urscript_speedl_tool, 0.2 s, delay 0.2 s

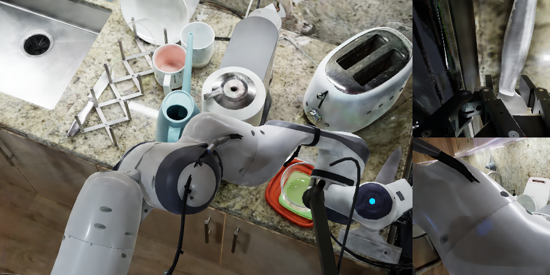R 428 1229 397, 33 92 21, -88 22 42, 38. Camera 1256, 0 89 45, 100 0 0

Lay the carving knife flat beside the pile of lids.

speedl(in_tool([-0.088, 0.008, -0.105, 0.18, 0.10, -0.08]), a=5)
rq_move(149)
